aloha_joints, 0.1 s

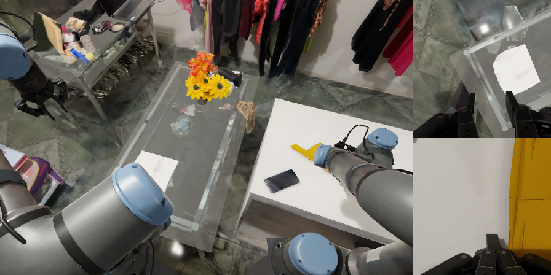R joints -110 -92 -136 -42 90 -69, 312 -559 116, 1 0 -100, 75 -66 1, 0. L joints -47 -75 -88 -107 90 -7, 357 457 503, -1 -1 -100, 76 -65 0, 36. Camera -95 -11 1031, 56 2 -83, 1 -100 -2
[-0.818, -1.313, -1.535, -1.869, 1.575, -0.131, 0.41, -1.915, -1.606, -2.369, -0.735, 1.574, -1.204, 0.00]

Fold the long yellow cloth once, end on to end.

[-0.818, -1.313, -1.535, -1.869, 1.575, -0.131, 0.41, -1.918, -1.612, -2.372, -0.727, 1.574, -1.207, 0.00]
